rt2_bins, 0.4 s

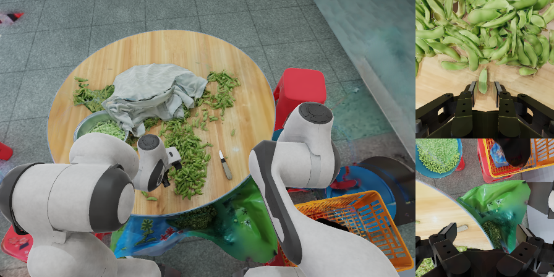R 325 -226 304, 0 1 -100, -100 0 0, 85. L 391 189 29, -1 0 -100, -86 -50 1, 26. Camera 6 -21 1063, 50 3 -87, 4 -100 -1

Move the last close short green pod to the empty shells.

0 128 128 128 128 128 128 0 128 128 127 128 128 128 177
